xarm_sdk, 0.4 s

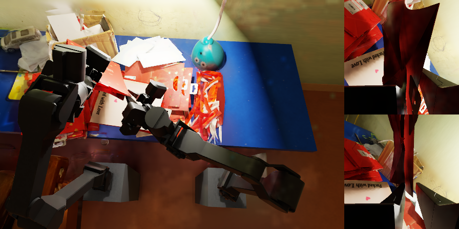R 248 119 249, 72 68 -17, 63 -53 57, 11. L 262 217 329, 70 12 -71, 65 -53 55, 11. Camera -42 -23 872, 35 1 -94, 5 -100 0
right.set_servo_cartesian([247.7, 119.3, 248.7, 107.0, -53.6, 119.5])
right.set_gripper_position(106)
left.set_servo_cartesian([261.9, 216.7, 328.9, 142.4, -26.5, 69.4])
left.set_gripper_position(113)

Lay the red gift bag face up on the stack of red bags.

right.set_servo_cartesian([245.1, 117.5, 249.6, 106.9, -53.6, 119.6])
right.set_gripper_position(443)
left.set_servo_cartesian([262.7, 216.4, 329.9, 142.0, -26.3, 69.6])
left.set_gripper_position(0)
